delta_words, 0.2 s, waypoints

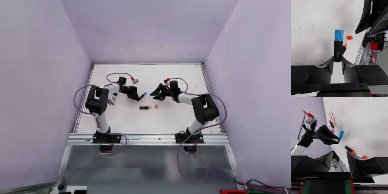R 54 864 483, -82 45 34, 46 88 -5, 54. L -73 914 483, 82 58 1, 48 -67 -57, 25. Camera 975, -1 88 48, 100 1 0

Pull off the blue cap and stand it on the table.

R left 1 up 11 tipaway 1 ccw 1 tipleft 2 open 1 L right 8 up 13 near 2 tipaway 26 cw 18 tipright 2 close 10
